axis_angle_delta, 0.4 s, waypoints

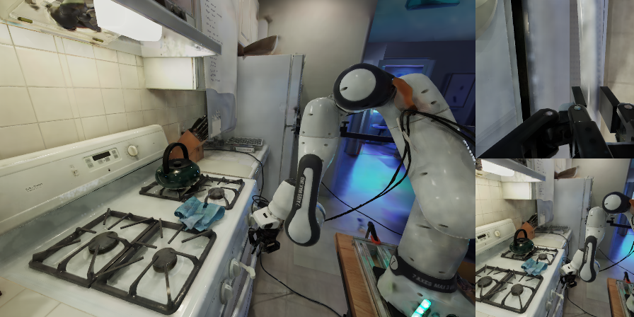R 453 -69 -151, 33 3 -94, -94 -3 -33, 18. Camera 358 522 451, 29 -90 -33, -95 -32 4

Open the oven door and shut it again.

position: 1.9 -0.3 -0.6; rotation: -0.82 -0.44 0.35 1.3; gripper: 0.0
